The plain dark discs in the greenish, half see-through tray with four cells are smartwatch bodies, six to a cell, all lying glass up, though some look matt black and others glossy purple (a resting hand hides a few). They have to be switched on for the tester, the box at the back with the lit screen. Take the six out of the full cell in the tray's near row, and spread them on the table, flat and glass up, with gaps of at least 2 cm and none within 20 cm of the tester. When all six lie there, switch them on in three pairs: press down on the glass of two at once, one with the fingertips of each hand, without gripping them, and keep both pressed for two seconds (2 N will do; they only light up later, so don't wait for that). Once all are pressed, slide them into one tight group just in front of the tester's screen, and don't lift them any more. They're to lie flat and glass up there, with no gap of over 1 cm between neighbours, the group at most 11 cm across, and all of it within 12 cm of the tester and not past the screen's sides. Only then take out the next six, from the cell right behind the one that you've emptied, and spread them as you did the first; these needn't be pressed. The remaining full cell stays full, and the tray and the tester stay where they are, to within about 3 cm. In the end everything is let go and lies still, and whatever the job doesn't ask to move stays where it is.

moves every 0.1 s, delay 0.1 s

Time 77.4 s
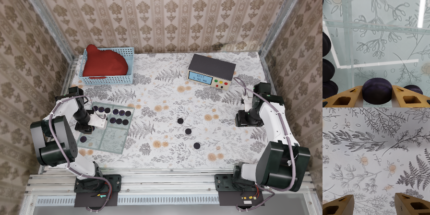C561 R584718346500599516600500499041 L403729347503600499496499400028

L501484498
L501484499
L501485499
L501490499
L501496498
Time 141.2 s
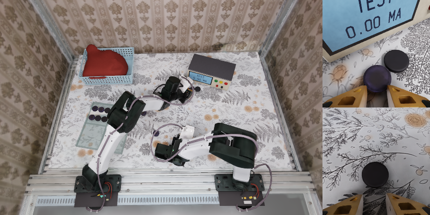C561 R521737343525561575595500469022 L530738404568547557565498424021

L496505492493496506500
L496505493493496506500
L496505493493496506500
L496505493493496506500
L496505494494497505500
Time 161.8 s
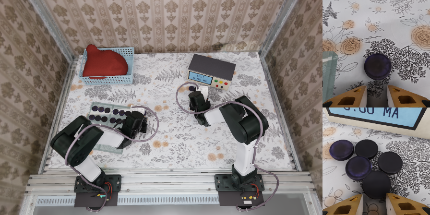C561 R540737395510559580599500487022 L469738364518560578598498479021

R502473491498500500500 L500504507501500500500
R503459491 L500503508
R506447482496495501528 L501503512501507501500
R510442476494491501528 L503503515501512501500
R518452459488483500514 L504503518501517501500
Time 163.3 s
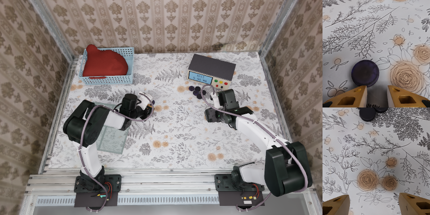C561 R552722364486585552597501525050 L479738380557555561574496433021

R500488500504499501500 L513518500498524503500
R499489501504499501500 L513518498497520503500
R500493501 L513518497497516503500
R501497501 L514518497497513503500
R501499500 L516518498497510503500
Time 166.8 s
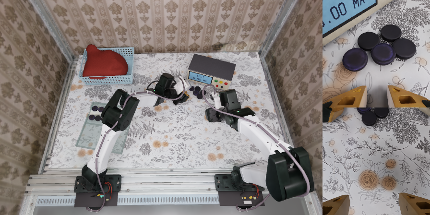C561 R552719363485583554597501526050 L526738397579552533540496409021

L495502503499497502500
L495502503499498502500
L495502502
L496502501
L498502500
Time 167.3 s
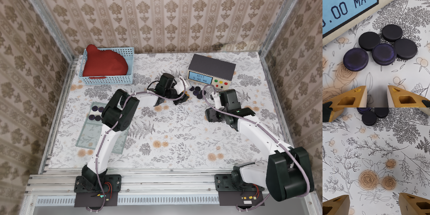C561 R552719363485583554597501526050 L526738397578553534541496409021

hold
hold
L496497499
L492494497
L493488497
L494483497
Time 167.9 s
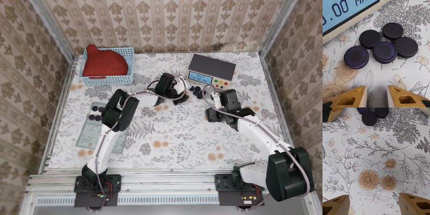C561 R552719363485583554597501526050 L525738396576555534543496410021

L490472499501502498500
L486460501502503497500
L469459503504506496500
L456459505506510494500
L439466503507515493500
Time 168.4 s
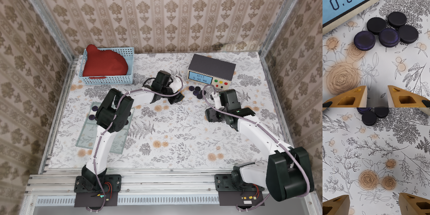C561 R552719363485583554597501526050 L516735396572561533546493411021

L431472501507519492500
L434476497507522492500
L442475493508523491500
L462478490508522491500
L478481488509521490500
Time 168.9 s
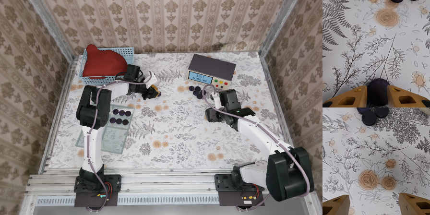C561 R552719363485583554597501526050 L483733399574563525539491408021

L497486491509517490500
L507490495510514490500
L513493497509512490500
L513497498508510490500
L512501498507509490500
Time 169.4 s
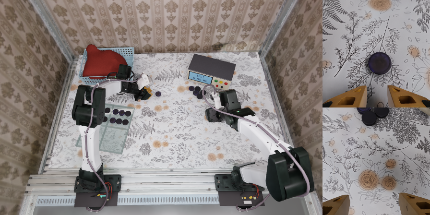C561 R552719363485583554597501526050 L477734397576562520530492405021

L512505499506508491500
L512507500507508491500
L513508502507508491500
L512507502507507490500
L513505502507507490500
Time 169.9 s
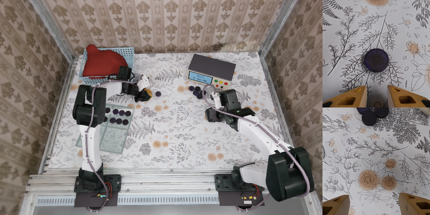C561 R552719363485583554597501526050 L477737397576562518529492405021

L513501502508507490500
L513499502508507490500
L512499502507507491500
L512499501506507491500
L512499501506507491500
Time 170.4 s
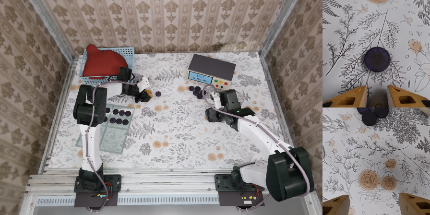C561 R552719363485583554597501526050 L477738397577561519529493405021

L512499501506507491500
L510499501506506492500
L508498501504505494500
L505498500503503496500
L503499500501502497500
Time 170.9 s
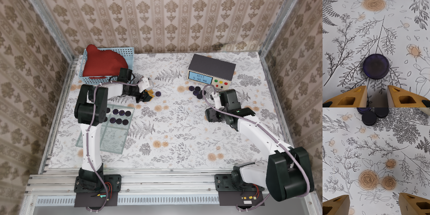C561 R552719363485583554597501526050 L479738397581556518524495403021

hold
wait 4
L501501501
L503504501
L507506501500501501500
L510508502500502501500
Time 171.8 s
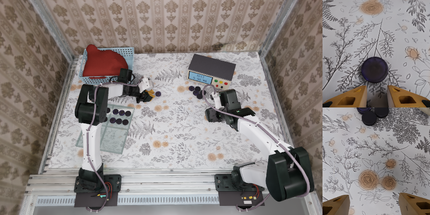C561 R552719363485583554597501526050 L480738398583553517522496403021

L516508502500503501500
L522509502500504501500
L526509500499504502500
L528509499498504502500
L527511498497504503500
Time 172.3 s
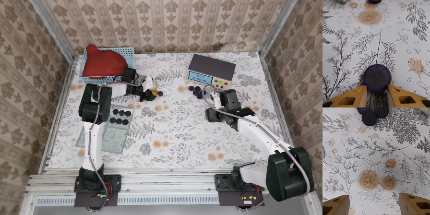C561 R552719363485583554597501526050 L486738399585550514517498401021

L525512499497503504500
L524512498496503504500
L523513498495503505500
L523513498495502505500
L523513497495502506500
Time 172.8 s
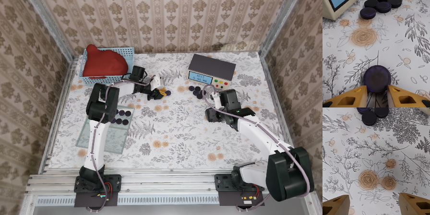C561 R552719363485583554597501526050 L496738401588547508509500400021

L522514495495502506500
L523514496494502507500
L522513496494500507500
L522513496494498507500
L522513495494497507500
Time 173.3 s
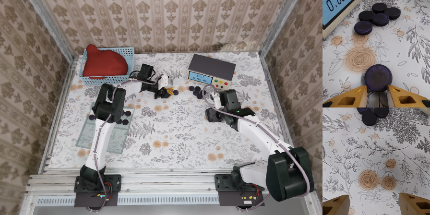C561 R552719363485583554597501526050 L507738401588547503503501400021

L522513497494496507500
L523514498494496507500
L523514499495496507500
L522513499495496507500
L521513499495495507500
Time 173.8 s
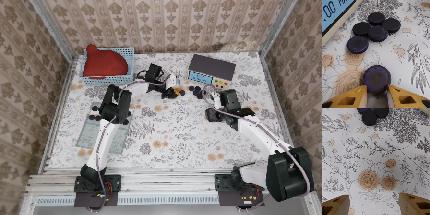C561 R552719363485583554597501526050 L515738401588547501501501400021

L518512499494494507500
L516511500494493507500
L511510500495493506500
L508509500495493506500
L504507501496494506500
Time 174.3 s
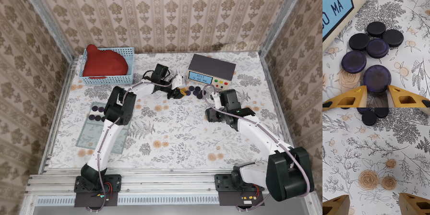C561 R552719363485583554597501526050 L522738400588548502503499400021

L503506502497494506500
L503503501498495505500
L502501501498495505500
L502501501498495505500
L502501501498495505500
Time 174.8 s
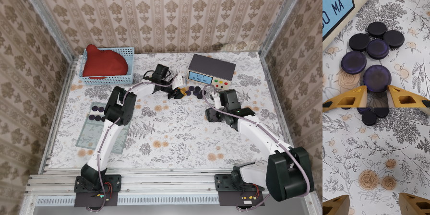C561 R552719363485583554597501526050 L522738400587549502504497400021

L502501501498496505500
L502501501498496505500
L502501501498496505500
L502501501498496505500
L500501501499497504500
L498501501499498502500
L498501500
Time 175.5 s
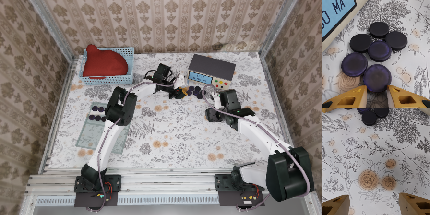C561 R552719363485583554597501526050 L524738400585552504507497400021

L498501500
L498501501
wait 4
L499501500
L500502500
L502503499
L503503499
L503503499
L504503498
L504502498
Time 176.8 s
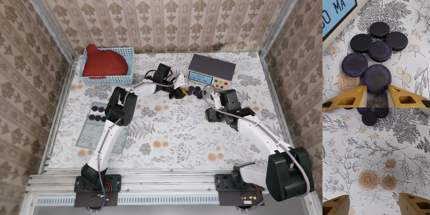C561 R552719363485583554597501526050 L524738400585552505508496400021

L504501498
L504501498
L504501498
L504501499
L504501498
L504501499
L503501498
L502501498
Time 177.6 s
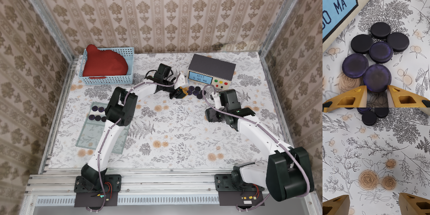C561 R552719363485583554597501526050 L524738400585553506509496400021

L501501498
L501501498
L501501498
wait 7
L497497499
L494494499
L494488498
L494482499
L493469499
L492458498500501500500
L481456495500501503518
L471455494503502505518
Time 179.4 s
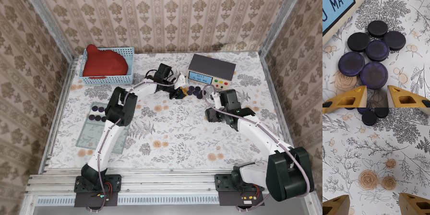C561 R552719363485583554597501526050 L523738398583555503509492401026

L451457491507503509510
L434460489510505512500
L417464489511505516500
L408468491512505518500
L405473486511506520500
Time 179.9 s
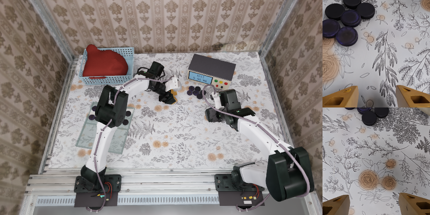C561 R552719363485583554597501526050 L502732389571570497505491401040

L406476481511508521500
L407479478510509522500
L407480477510509522500
L406481477509509523500
L405481476509509523500
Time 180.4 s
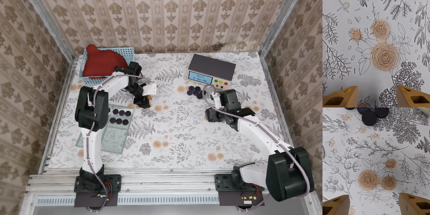C561 R552719363485583554597501526050 L468729380549587495499495400040

L405482475508510523500
L404483474507510524500
L405484474507510524500
L406485472507510525500
L416486474506509523500
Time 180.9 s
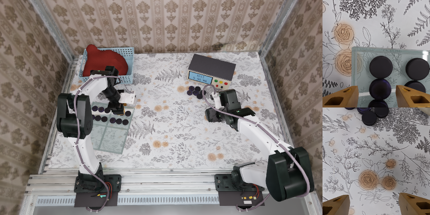C561 R552719363485583554597501526050 L435727370523597495492497400040

L426486478505509521500
L446489486505507515500
L461494489504506511500
L475500494504505507500
L482504499506503505500
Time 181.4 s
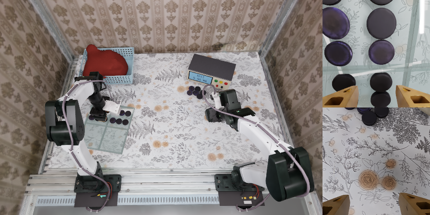C561 R552719363485583554597501526050 L418728364507599493486494401040

L485502505508502503500
L487500508508501503500
L487495510508500503500
L487494509508500502500
L488493507507500502500
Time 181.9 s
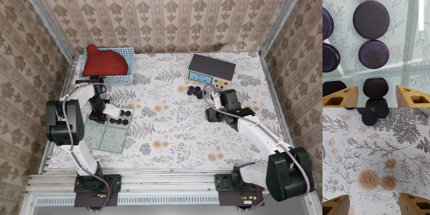C561 R552719363485583554597501526050 L417731363505600493484494401040

L488493506506500502500
L488492505506500502500
L488493505506500502500
L490492505505500502500
L494492505505500501500
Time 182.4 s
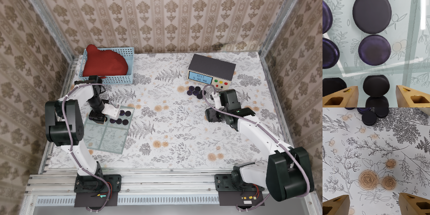C561 R552719363485583554597501526050 L415731363505600495484496401040

L497493504504500501500
L499496502
hold
hold
hold
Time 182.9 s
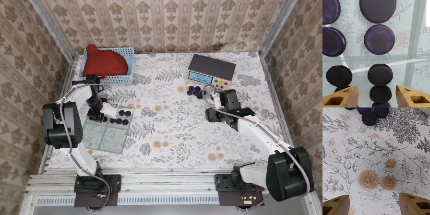C561 R552719363485583554597501526050 L414729364504600499484500401040

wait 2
L500505499
L500510498
L499514499
L499516500
L499515502
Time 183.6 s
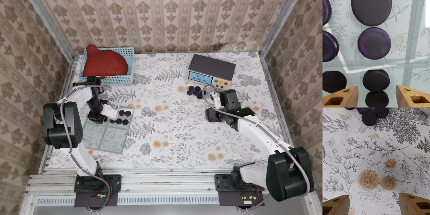C561 R552719363485583554597501526050 L414731363504600499484500401040

L500515502
L500512502
L500511501
L500510500
L500510498497500500500
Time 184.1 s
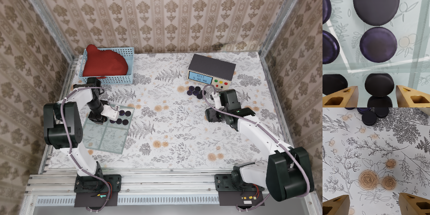C561 R552719363485583554597501526050 L414733364504600502484502401040

L500509498497500500500
L500509498496500500500
L500509498497500500500
L500506498
hold
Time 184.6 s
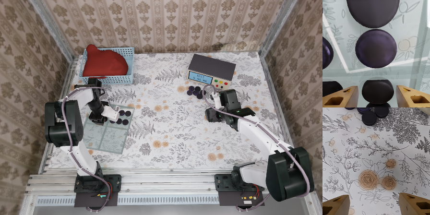C561 R552719363485583554597501526050 L414735364504600499484500401040

hold
hold
L500500500500500500478
L500500500500500500478
L500500499499500500489
L500500499499500499490
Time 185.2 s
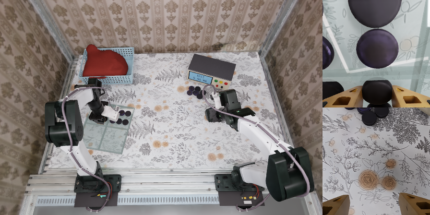C561 R552719363485583554597501526050 L414735364504600500484500401028

L500500499499500500490
L500500499499500500490
L500496499
L500492499
L500481499
L500471499
L500465500
L500464499
L500470496
L500476495
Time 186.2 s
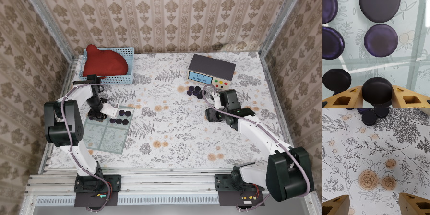C561 R552719363485583554597501526050 L414730365504600497484498401028

L500479497
L500480499
L500480500503500500490
L500480501503500500490
L500483501503500500490
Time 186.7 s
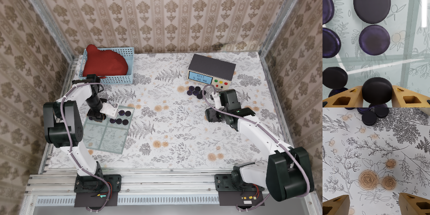C561 R552719363485583554597501526050 L414727364504600497484498401028

L500489500
L500497499
hold
hold
hold
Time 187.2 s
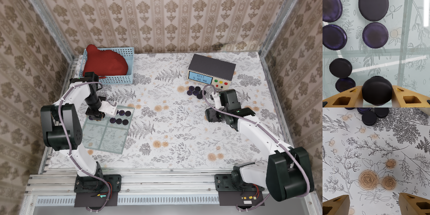C561 R552719363485583554597501526050 L414724363504600498484499401028

L500502501
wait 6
L507501497
L513501492
L531502479
L547501466
L565499456
L572497455503496499490
L574499452503494499490
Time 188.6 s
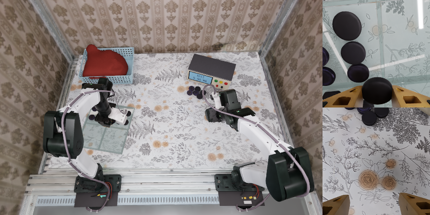C561 R552719363485583554597501526050 L432724351502600496477497403028

L574501451502492499490
L573502450502490499490
L572503450502489499490
L566504453502488499490
L561506457502487498490
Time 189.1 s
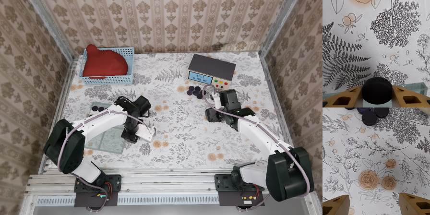C561 R552719363485583554597501526050 L460724332501600498474498404028

L548515471501487498490
L539524482501488498490
L525533494502490498490
L517537500502492497490
L510534500502495497490
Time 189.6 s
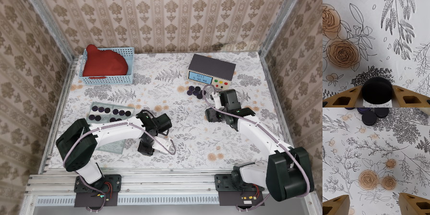C561 R552719363485583554597501526050 L474730321500600498481498402028

L507529499501497497490
L508519499501498497514
L508513499501498497512
L505502498501498498509
L503492497
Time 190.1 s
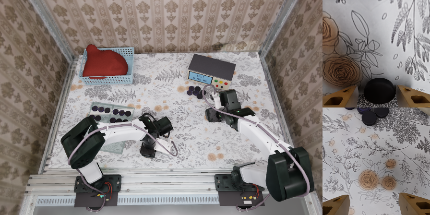C561 R552719363485583554597501526050 L475736322502600499483500401040

L502474497
L501455498
L492455505
L480466511
L459485522498499503500
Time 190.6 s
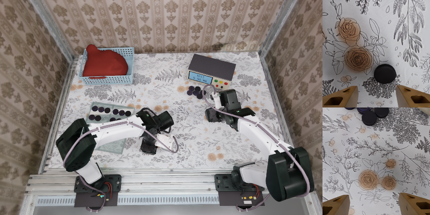C561 R552719363485583554597501526050 L477725324505600501484502401040

L448495533497501503500
L443497542498503502500
L441498545499506501500
L441498546500508500500
L442498547500509500500
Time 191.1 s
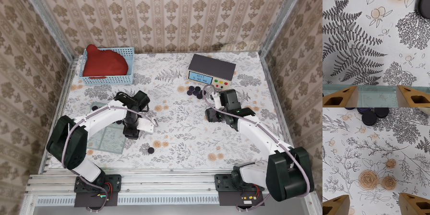C561 R552719363485583554597501526050 L452723343503600500492500400040

L444499550500510500500
L445503550498510501500
L445505548497510501500
L446505547497509500500
L454505540497509500500
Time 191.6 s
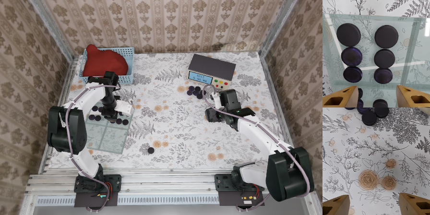C561 R552719363485583554597501526050 L427722367503600503491503400040

L462505532496508500500
L478509517495508500500
L488513507495506499500
L497520497495505499500
L500524495495503499500
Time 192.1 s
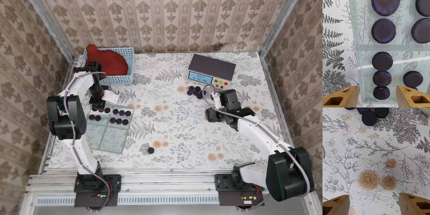C561 R552719363485583554597501526050 L416723378503600503486503401040

L502524496496502499500
L502524496497501499500
L502521498
L502517499
L502515500
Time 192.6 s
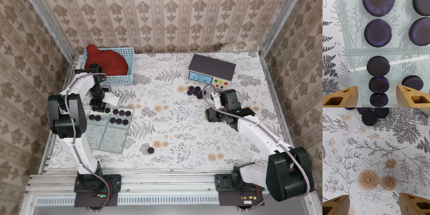C561 R552719363485583554597501526050 L416726377503600500485501401040

L502514499
L502514498
L502515498
L502512498
L502507500
